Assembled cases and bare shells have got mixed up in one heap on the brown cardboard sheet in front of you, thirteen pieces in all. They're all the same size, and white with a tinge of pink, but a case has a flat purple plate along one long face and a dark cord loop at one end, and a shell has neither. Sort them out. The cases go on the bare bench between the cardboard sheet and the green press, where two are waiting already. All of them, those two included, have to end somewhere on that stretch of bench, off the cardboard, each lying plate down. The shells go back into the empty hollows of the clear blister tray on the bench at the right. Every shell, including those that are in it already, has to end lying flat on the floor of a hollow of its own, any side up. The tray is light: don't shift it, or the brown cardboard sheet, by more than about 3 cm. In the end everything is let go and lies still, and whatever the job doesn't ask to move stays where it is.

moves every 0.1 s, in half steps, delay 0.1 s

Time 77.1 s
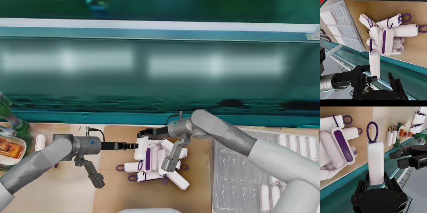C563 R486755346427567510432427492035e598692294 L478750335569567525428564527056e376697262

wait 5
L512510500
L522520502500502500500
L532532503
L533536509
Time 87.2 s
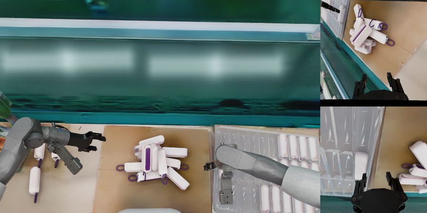C563 R554785324500599513402502482052e613682278 L447766342567573512436565460054e376704260

R375500472487424494500e420512582
R383508471486432496500e417522574
R387514470488442498500
R420520479492462497500
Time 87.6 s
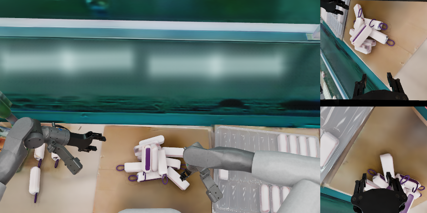C563 R530785318499600503423501436052e598683294 L447766342567573512436565460054e376704260

R445522487496480497500
R475514494498492500500
R491504494
hold
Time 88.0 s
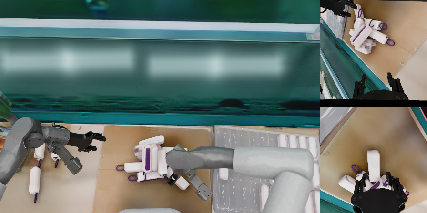C563 R521788316500600500433500426052e589686300 L447766342567573512436565460054e376704260

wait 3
R502520502
R505538505
R504544501
R500540498
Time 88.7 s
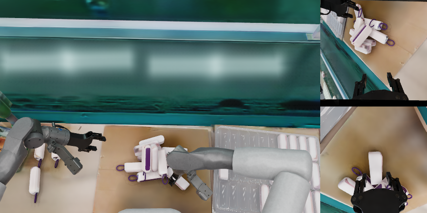C563 R521792317500600501433500426052e589689300 L447766342567573512436565460054e376704260

R498534498e487510506
R500532498e487506506
R502518500502500498460
R502508500502500498460
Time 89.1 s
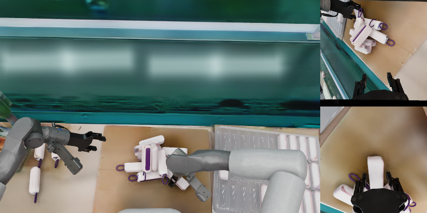C563 R521799317500600500433500426046e587691301 L447766342567573512436565460054e376704260

R498502498500500500460
R498502498500500500465
R498502498500500500465
R498502498500500500465
